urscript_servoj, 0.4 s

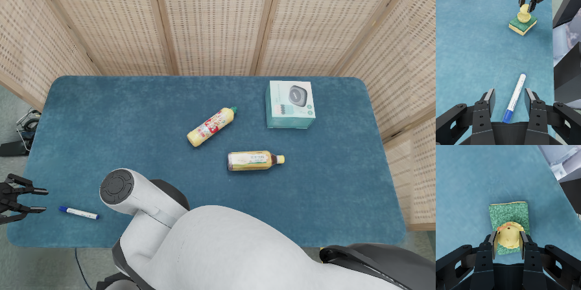R joints 31 16 23 -134 -13 147 141, 294 166 80, 0 -2 -100, -85 52 -1, 29. L joints 43 6 13 -136 -27 107 101, 280 496 147, 7 -64 -76, -96 -24 11, 40. Camera 222 -16 853, 36 1 -93, 7 -100 1
servoj([0.5468, 0.2830, 0.4005, -2.3418, -0.2333, 2.5706, 2.4611]) # right
rq_move(167) # right
servoj([0.7535, 0.1016, 0.2295, -2.3805, -0.4740, 1.8682, 1.7680]) # left
rq_move(135) # left

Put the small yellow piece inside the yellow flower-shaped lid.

servoj([0.5549, 0.3131, 0.3922, -2.3452, -0.2497, 2.6253, 2.4762]) # right
rq_move(255) # right
rq_move(136) # left
